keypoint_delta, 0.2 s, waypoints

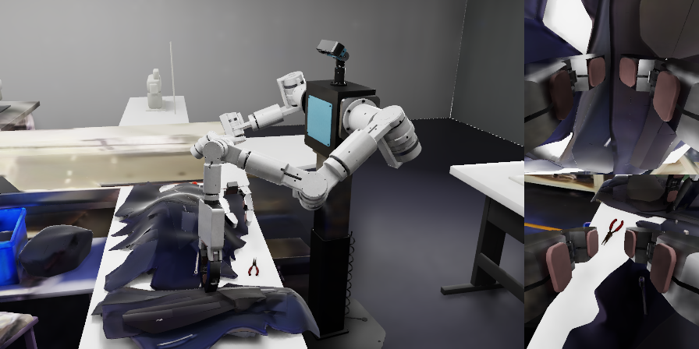R -78 770 1574, 29 53 -79, -94 0 -35, 46. L -172 854 1267, -5 98 -19, 35 -16 -92, 22. Camera 879, 0 34 94, 100 0 0

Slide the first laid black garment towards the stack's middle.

R499499500495498497504498500 L500497500504499490497503509
